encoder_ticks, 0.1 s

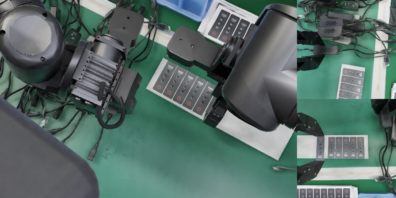R joints -93 -39 106 -123 -52 72 31, 367 -121 33, 0 0 -100, 100 10 0, 71. L joints -91 33 -117 -143 164 -39 77, 238 48 42, -2 6 -100, 23 -97 -7, 26. Camera 138 -98 750, 20 13 -97, 57 -82 1
992,1602,3250,651,1459,2869,2395,71,1015,2418,712,416,3910,1604,2924,26

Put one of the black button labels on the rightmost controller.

945,1535,3265,588,1467,2866,2428,61,1048,2330,736,405,3911,1471,2950,15
